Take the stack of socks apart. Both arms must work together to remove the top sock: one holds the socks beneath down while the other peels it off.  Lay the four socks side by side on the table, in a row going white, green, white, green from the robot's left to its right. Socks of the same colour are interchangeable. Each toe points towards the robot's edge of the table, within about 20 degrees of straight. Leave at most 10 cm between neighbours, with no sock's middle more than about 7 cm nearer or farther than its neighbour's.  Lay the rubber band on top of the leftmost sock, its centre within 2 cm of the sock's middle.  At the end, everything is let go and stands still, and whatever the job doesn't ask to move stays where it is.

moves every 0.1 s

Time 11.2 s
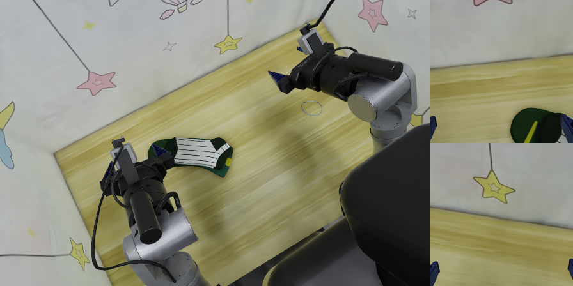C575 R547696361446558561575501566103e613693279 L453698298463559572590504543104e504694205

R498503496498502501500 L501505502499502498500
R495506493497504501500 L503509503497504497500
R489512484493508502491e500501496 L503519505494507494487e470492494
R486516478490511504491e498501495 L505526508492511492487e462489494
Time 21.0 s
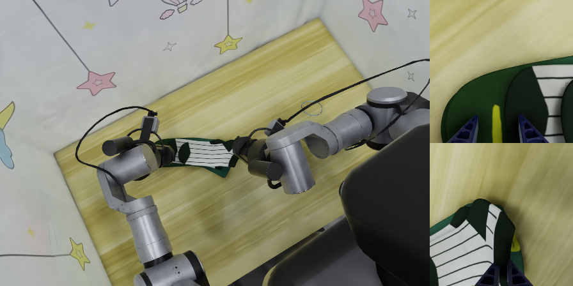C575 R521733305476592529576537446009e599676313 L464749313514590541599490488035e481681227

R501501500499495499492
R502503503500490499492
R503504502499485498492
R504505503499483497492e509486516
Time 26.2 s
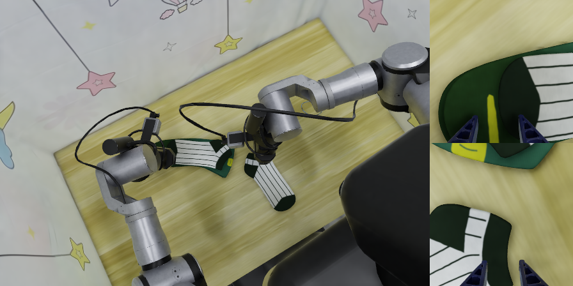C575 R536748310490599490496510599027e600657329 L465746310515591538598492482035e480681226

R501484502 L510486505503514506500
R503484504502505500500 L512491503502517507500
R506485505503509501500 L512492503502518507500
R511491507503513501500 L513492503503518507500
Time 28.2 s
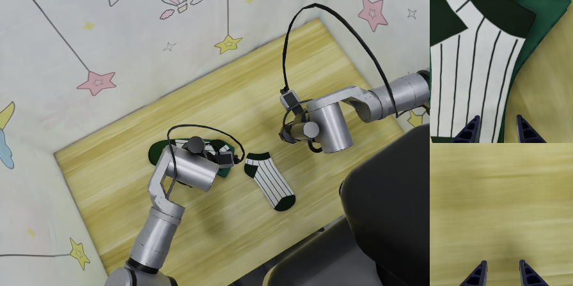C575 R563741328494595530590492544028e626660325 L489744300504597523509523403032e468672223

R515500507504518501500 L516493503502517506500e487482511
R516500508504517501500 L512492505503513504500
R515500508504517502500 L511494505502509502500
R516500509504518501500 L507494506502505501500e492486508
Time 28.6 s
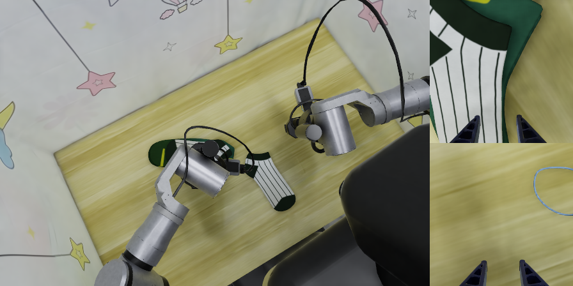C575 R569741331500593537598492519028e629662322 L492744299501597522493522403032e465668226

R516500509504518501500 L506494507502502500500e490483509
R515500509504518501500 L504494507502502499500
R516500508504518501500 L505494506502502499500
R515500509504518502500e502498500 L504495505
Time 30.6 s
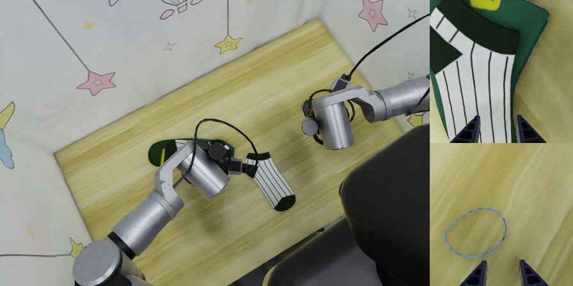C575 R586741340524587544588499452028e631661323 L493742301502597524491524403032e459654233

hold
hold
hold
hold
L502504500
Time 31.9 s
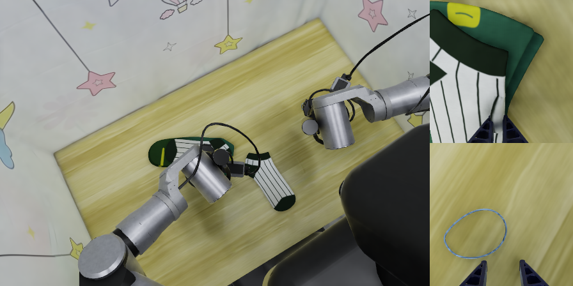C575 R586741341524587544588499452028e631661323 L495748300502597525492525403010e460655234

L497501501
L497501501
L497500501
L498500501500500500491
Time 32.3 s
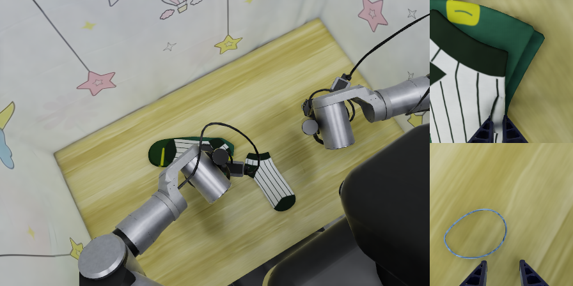C575 R586741341524587544588499452028e631661323 L495748300502597525492525403009e460655234

L499500501500500500491
L499500500500500500492
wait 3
L501499500
L500494500500499500492
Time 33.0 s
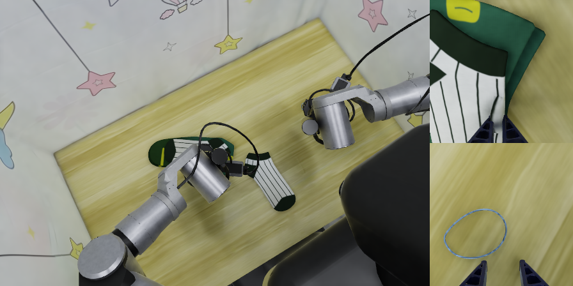C575 R586741341524587544588499452028e631661323 L494748300502597524492524403009e460655234

L499488499
L496483495500494500492
L493482491500489500492
L493486490500490500492
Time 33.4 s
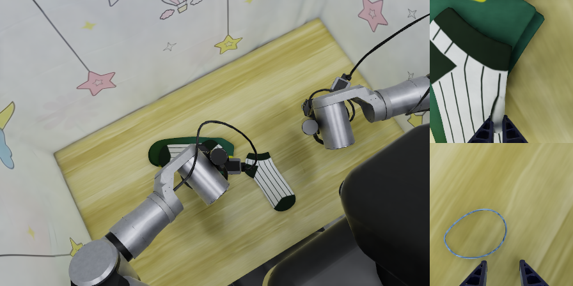C575 R586741341524587544588499452028e631661323 L492743298499597524502524403009e458652233

L494490491501492500492
L497495495500495500492
L501498498
L503499500
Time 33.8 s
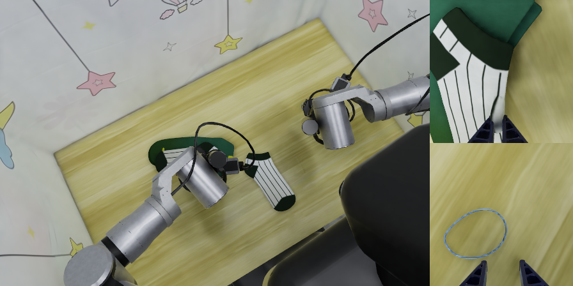C575 R586741341524587544588499452028e631661323 L490740296497597524509524403009e457651231

hold
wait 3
L501500499500498500492
L501500497500495500492
L501501494499490499492
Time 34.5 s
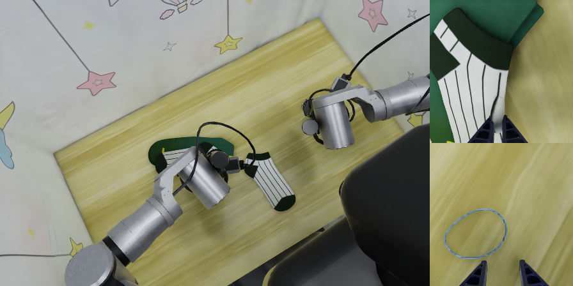C575 R586741341524587544588499452028e631661323 L490740295496597524515524404009e457652231

L502502491497485499492
L502502490497482499492
L502502490497481499492
L501502489497481499492
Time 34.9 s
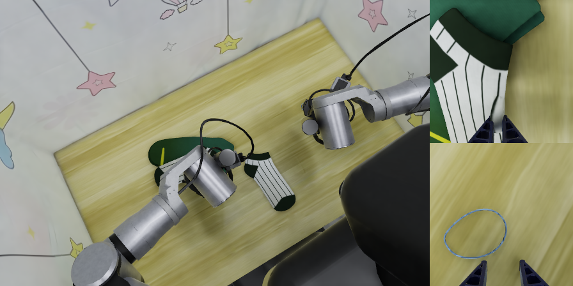C575 R586741341524587544588499452028e631661323 L491740292492598518540520410009e459654232

L501502490497481499492
L500502489497481499492
L500503489497481498492
L499503489497480498492
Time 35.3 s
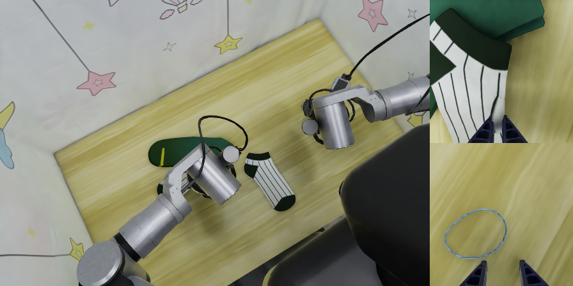C575 R586741341524587544588499452028e631661323 L492741287491599512563515424009e460657232

L499503489497480498492e505512495
L499502489498480498492e504511494
L499503489498480498492
L499503489498481498492
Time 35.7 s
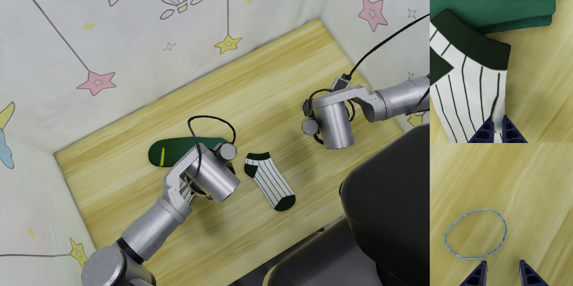C575 R586741341524587544588499452028e631661323 L492741284491599507580512441009e461660231

L500503489498481497492
L499503488498480497492
L498503489498480498492
L498504488498480498492
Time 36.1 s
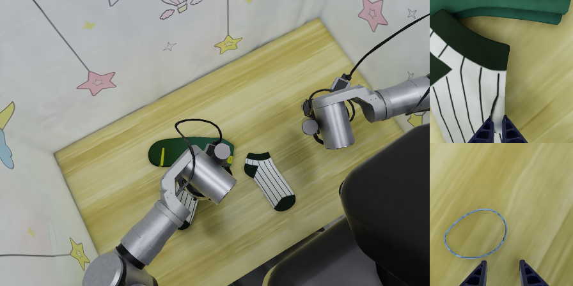C575 R586741341524587544588499452028e631661323 L493742280494600503593507465009e462662228

L499504488498480498492
L499504487499480499492
L499504488499480499492
L500504488500481499492e497499491
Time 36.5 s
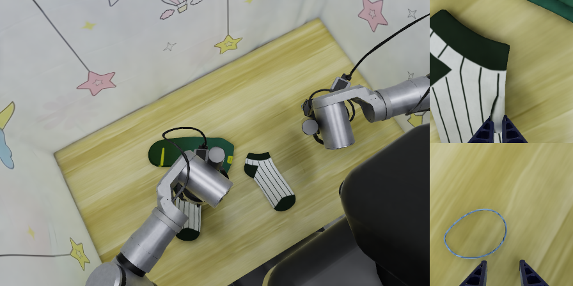C575 R586741341524587544588499452028e631661323 L493744275496600501600504497009e462665223

L500503489500481499492e496498491
L501504487499482499492
L502504487500481498492
L501504488500481499492
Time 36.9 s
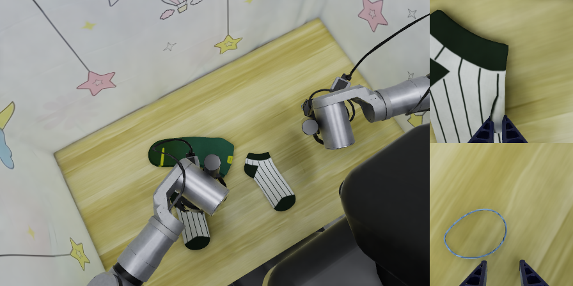C575 R586741341524587544588499452028e631661323 L493745271498600500597502525009e461665219

L500505490500483499492
L500504493500489499492
L500504494500491500492
L500504495500491500492
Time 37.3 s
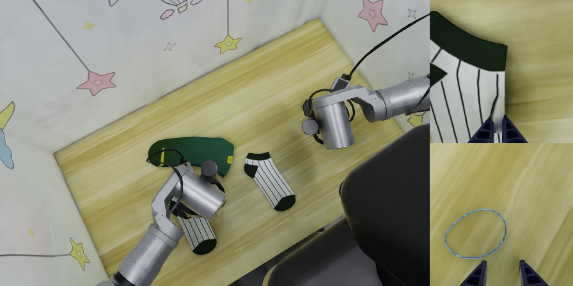C575 R586741341524587544588499452028e631661323 L494746268499600500592501539009e461667216

L500504494500491500492e498498495
L500504495500491500492e497497495
L500504494500493500492
L501504494500493499492
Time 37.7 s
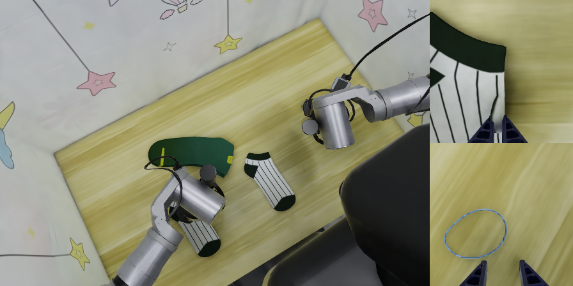C575 R586741341524587544588499452028e631661323 L494748266500600500586501551009e461667214

L500502496500496500492
hold
hold
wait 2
R503506503 L499501499500500500514
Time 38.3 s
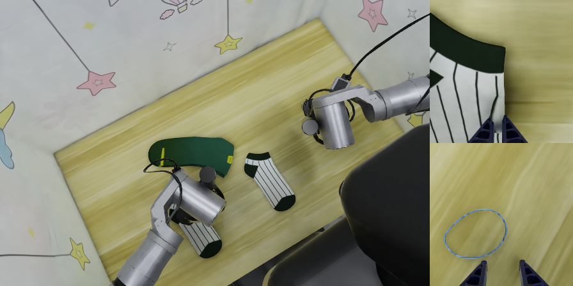C575 R586741341524587544588500452028e631661323 L494748266500600500585500553010e461667213

R505511507 L499501499500500500508
R510519512 L500500500500500500518
R512524515 L500498500500500500511
R512520511 L500492500500500500507
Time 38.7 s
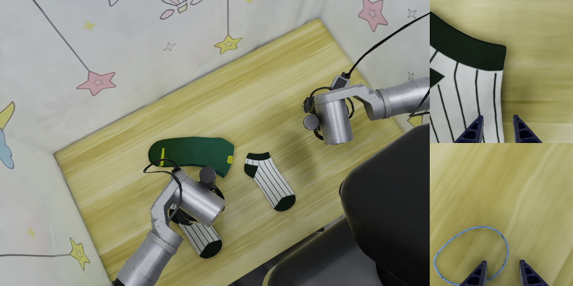C575 R589749346524587544588500452028e632661322 L494748266499600500585501553027e461666213

R508514507 L499486501
R503509503 L491483509502499501500
R502507500 L483483515504498502500
R500505498499500500486 L476488520505497504500
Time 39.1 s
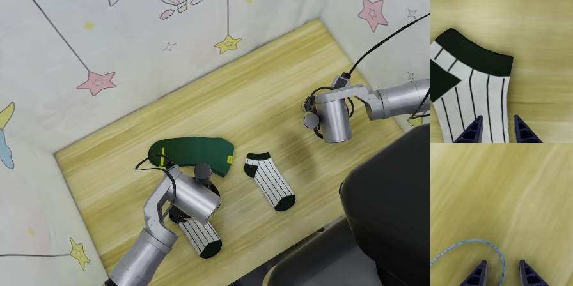C575 R590752347524587544588500452025e633662321 L489742269497600503584501554028e459664213

R500503499499500500486 L473493523506497504500
R500502498499500500491 L473496522505497504500
R500501499500500500485 L471497521505497504500
R500501499500500500486 L471498523505497504500
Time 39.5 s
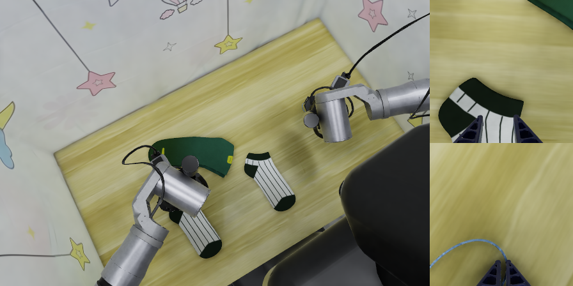C575 R590752347524587544588500452006e633661321 L479740278492599510582501557028e458661214

R500501498500500500495e499496503 L469498523505496504500
R500501498500500500495e498496503 L470497523506496504500
R500501498499499500495 L469497523506497505500
L469497522505497505500
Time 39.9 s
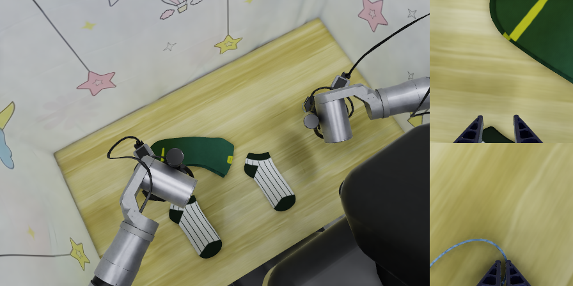C575 R590752347524587544588500452006e632661322 L468739287485597518580501560028e457660216

R500498498 L470497523505496504500
R500495498 L470498524506496504500
R500493500 L471498522506497504500
R500495503 L483499512503498502500
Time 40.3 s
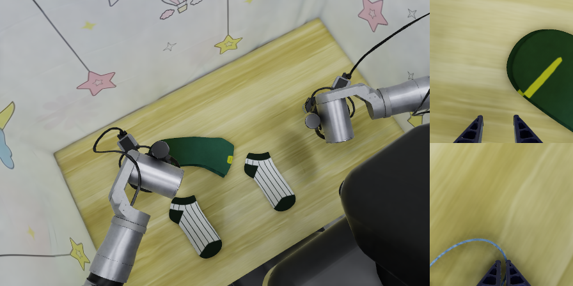C575 R590751346524587543588499452006e633660322 L457738296479595524577501563028e457659218

R499490503 L486499511502498502500
R499486502 L484499513503498502500
R498486503 L483498513503498502500
R499489503 L486499510502498502500e503505503
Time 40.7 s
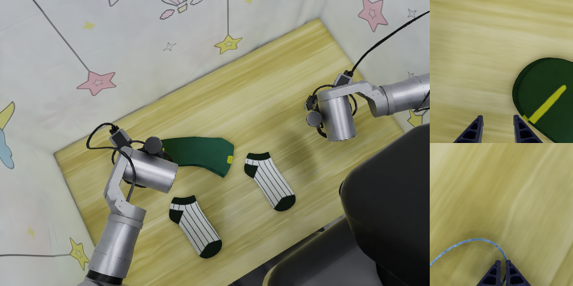C575 R590747346524587543588499452006e633658323 L452737300476593527576501565028e457659219

R499490503 L489499509e504505503
R499492503 L491501504501498501500
R499492502 L492500503
R500492502 L494500504501499500500
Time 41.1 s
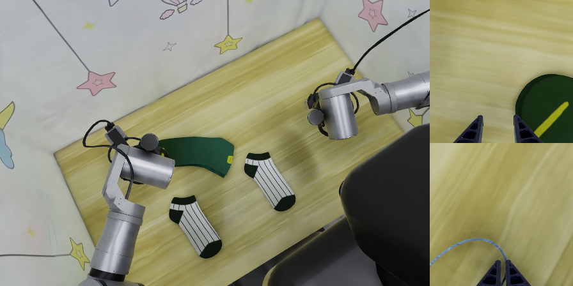C575 R590744346524587543588499452006e634657324 L448737302474592529575501566028e458660220

R499493502 L494500505501499500500
R499493503e498490506 L494500504501499501500
R499493503e497489507 L494500504
R499493503 L494500503501499500500
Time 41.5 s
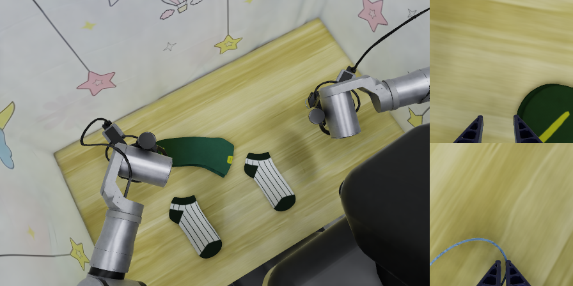C575 R590742346524587543588499452006e634654325 L447736304473592530575501566028e458660221

R499496501 L497501502
R500498502 L498501501
R500498502 L498501500
R500498502
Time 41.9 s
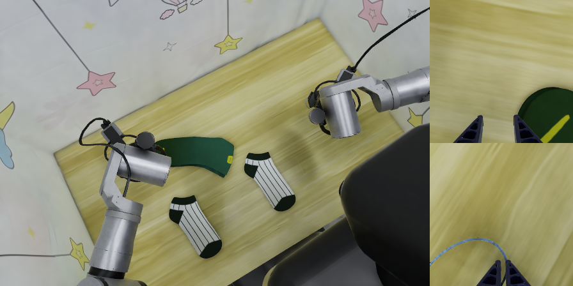C575 R590742347524587543588499452006e633654325 L446736304473591530575500566028e458660221

hold
hold
hold
hold
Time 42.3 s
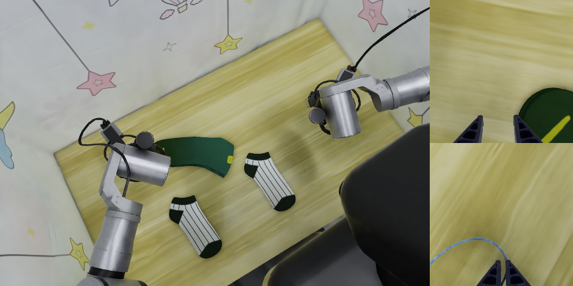C575 R590741347524587543588499452006e633654325 L446736304473592530575500567028e458660221

hold
R494500497501497500495
R488500494501494500495
R476500487501488501495
R469499484502484500495
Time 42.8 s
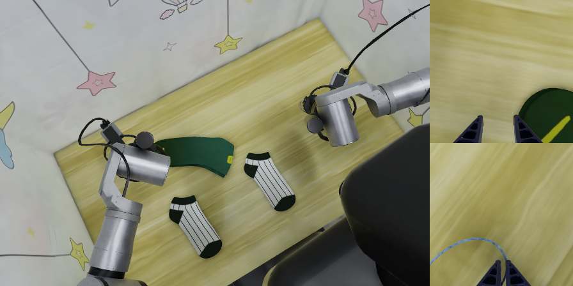C575 R584741344519586548593500463006e631656326 L446736305473592530575500567028e458660221

R478500487500488500495
R478500488501488500495
R472499486502485500495
R476500486500488501495
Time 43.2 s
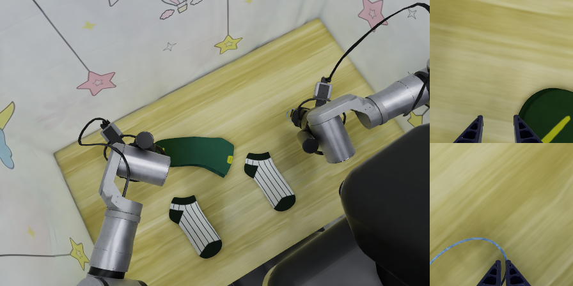C575 R574741338510585551598501481006e625659326 L446736305473592530575500567028e458660221

R478499488501488501495
R471499486502485500495
R476500486501488500495e482502503
R477500488502488500495e483500503
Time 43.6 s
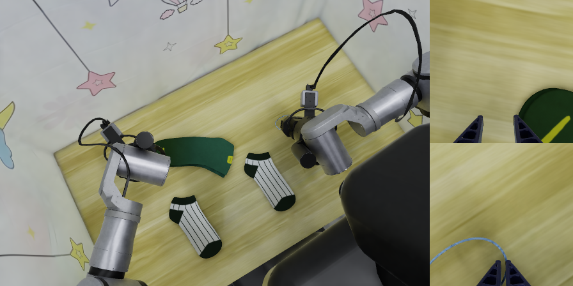C575 R565741334501584554600501496006e620660326 L446736305473592530575500567028e458660221

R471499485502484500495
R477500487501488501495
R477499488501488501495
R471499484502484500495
